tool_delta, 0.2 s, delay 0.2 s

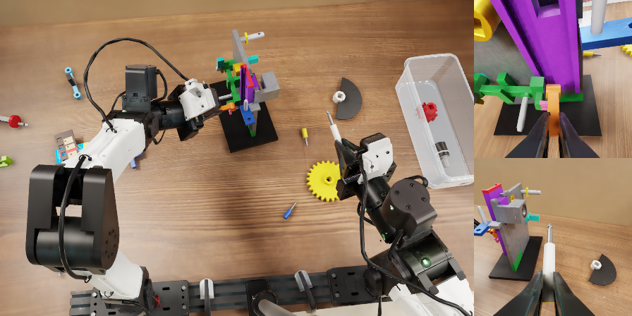R 195 679 296, -35 21 91, 93 1 36, 10. L -51 752 413, 79 49 37, 31 21 -93, 9. Camera 891, -1 93 37, 100 1 0

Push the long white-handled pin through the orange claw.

R522493480506507498490 L499501508497501502491
